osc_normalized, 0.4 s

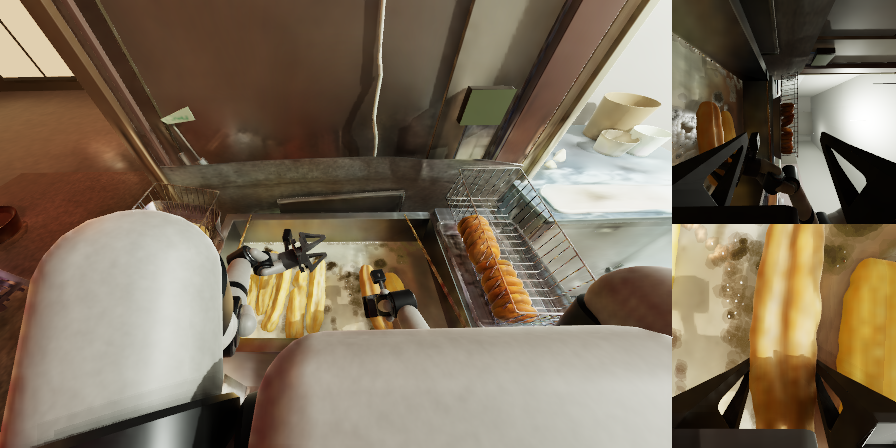R 417 -64 42, 38 18 -90, 20 -97 -11, 68. L 521 110 247, 41 -91 0, -1 0 100, 88. Base. Camera 63 63 841, 68 0 -73, -1 -100 -2

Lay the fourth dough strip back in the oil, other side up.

[0.097, 0.104, 0.389, 0.341, 0.006, -0.021, -0.45, 0.000, 0.000, 0.000, 0.000, 0.000, 0.000, -1.00, 0.000, 0.000, 0.000]
